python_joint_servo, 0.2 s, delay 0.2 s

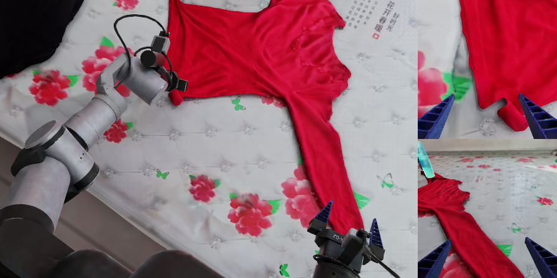R joints 10 -15 9 -108 -10 14 -87, 445 -217 167, 95 14 -27, 14 -99 -1, 103. L joints -42 34 -19 -45 32 49 66, 530 388 44, 46 14 -88, 30 -95 0, 93. Camera 143 -14 1185, 25 16 -95, 54 -84 0
right.servo_j([0.180, -0.262, 0.165, -1.884, -0.175, 0.246, -1.521])
right.gripper.move(0.103)
left.servo_j([-0.736, 0.596, -0.325, -0.784, 0.555, 0.860, 1.145])
left.gripper.move(0.093)

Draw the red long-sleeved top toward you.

left.servo_j([-0.738, 0.636, -0.375, -0.783, 0.596, 0.843, 1.110])
